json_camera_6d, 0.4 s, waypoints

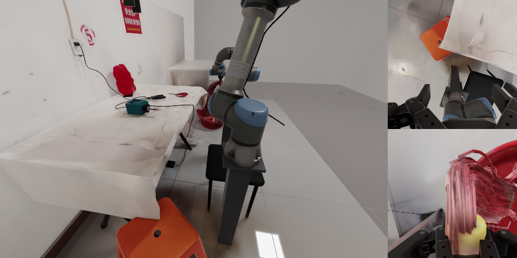R 387 -662 2206, 9 56 82, -27 81 -53, 31. L -141 -280 355, 1 86 52, -15 -51 85, 86. Camera 1159, 0 -86 -52
{"right": {"position": [0.387, -0.662, 2.206], "rotation": [0.959, 0.177, -0.223, -0.271, 0.806, -0.526], "gripper": 0.031}, "left": {"position": [-0.141, -0.280, 0.355], "rotation": [-0.988, 0.085, -0.128, -0.154, -0.510, 0.846], "gripper": 0.086}}

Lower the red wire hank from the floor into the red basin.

{"right": {"position": [0.389, -0.669, 2.210], "rotation": [0.958, 0.177, -0.225, -0.271, 0.809, -0.522], "gripper": 0.000}, "left": {"position": [-0.141, -0.280, 0.355], "rotation": [-0.988, 0.085, -0.128, -0.153, -0.510, 0.846], "gripper": 0.087}}
